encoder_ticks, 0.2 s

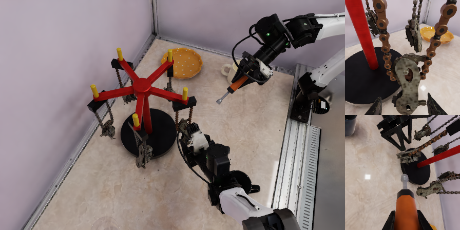R joints 27 67 59 -34 -22 -67, 271 -186 238, 43 65 -62, 82 1 58, 24. L joints -51 109 53 39 -11 -7, 357 18 126, 74 -60 -30, -61 -79 7, 54. Camera 242 413 885, 23 -50 -83, -91 -41 0
2360,2808,2722,1656,1797,1290,24,1471,3293,2649,2494,1919,1967,54

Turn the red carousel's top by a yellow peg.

2356,2809,2721,1655,1791,1596,0,1461,3207,2580,2448,1914,1967,54
